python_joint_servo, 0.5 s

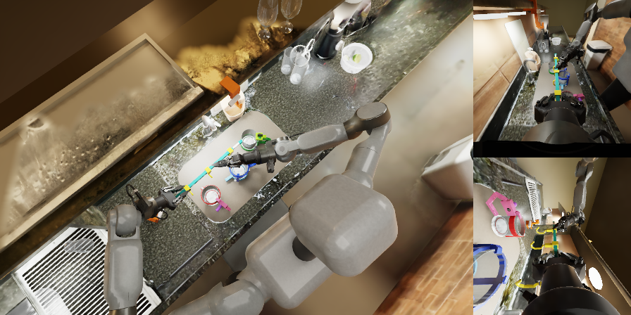R joints 6 23 -78 119 -30 2 27, 415 29 210, 44 90 1, 0 -1 100, 12. L joints -50 -14 85 -105 -55 15 60, 404 171 211, 5 -75 -66, -100 -6 0, 22. Camera 132 133 1272, 23 -18 -96, -62 -79 0
right.servo_j([0.098, 0.404, -1.355, 2.074, -0.519, 0.030, 0.475])
right.gripper.move(0.012)
left.servo_j([-0.864, -0.252, 1.489, -1.841, -0.956, 0.256, 1.049])
left.gripper.move(0.022)

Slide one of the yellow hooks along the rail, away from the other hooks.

right.gripper.move(0.000)
left.servo_j([-0.851, -0.217, 1.465, -1.816, -0.931, 0.239, 1.100])
left.gripper.move(0.000)
